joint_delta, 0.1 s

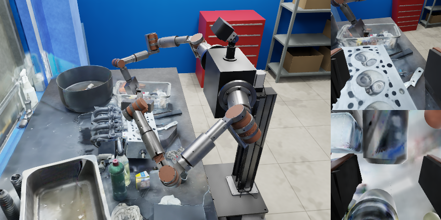R joints -28 42 27 -70 89 102 -132, 447 -408 35, -35 11 -93, 28 96 1, 52. L joints -144 -57 138 -106 -107 56 41, 419 82 325, -23 -91 -35, -97 24 0, 64. Camera 426 1314 1107, -8 -82 -56, -99 10 0

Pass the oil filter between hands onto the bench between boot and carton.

R493498497483500495514499 L498498504495503495492499
